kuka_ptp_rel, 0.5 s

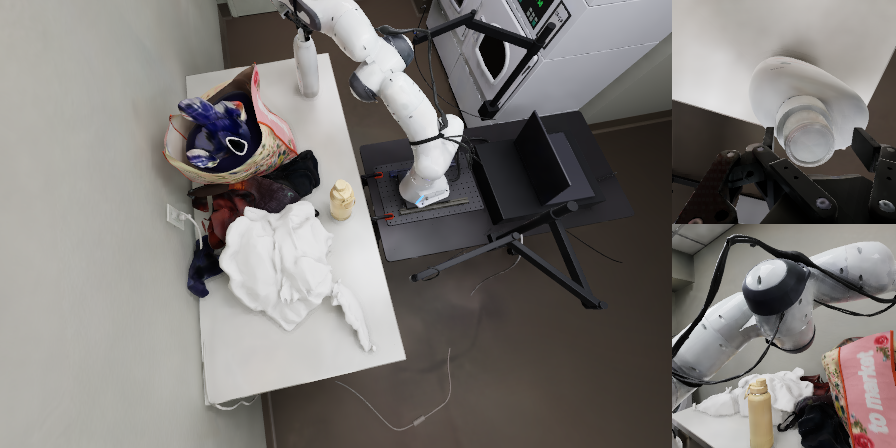R joints -40 51 -45 -46 32 87 91, 375 -652 287, -1 1 -100, 30 -95 -1, 75. Camera 465 471 1196, -6 -29 -95, -98 20 0

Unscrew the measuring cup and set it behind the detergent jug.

PTP_REL {A1 -0.14, A2 0.03, A3 0.24, A4 0.29, A5 -0.12, A6 -0.08, A7 0.18}
GRIP(74.7)
